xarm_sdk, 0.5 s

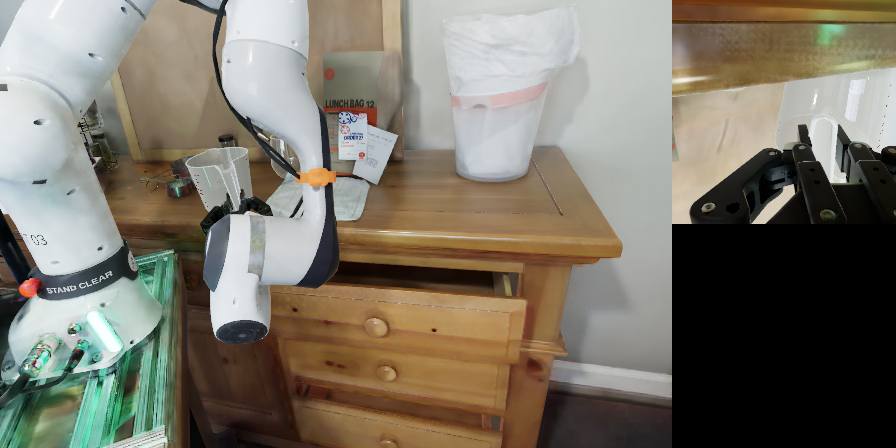R 237 173 57, 12 97 21, -99 14 -9, 22. Camera 220 -605 356, 24 86 -46, 94 -32 -11
arm.set_servo_cartesian([237.2, 172.8, 57.1, -23.0, 77.0, 59.7])
arm.set_gripper_position(216)

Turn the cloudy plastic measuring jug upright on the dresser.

arm.set_servo_cartesian([236.8, 173.8, 55.7, -22.3, 75.9, 60.3])
arm.set_gripper_position(0)
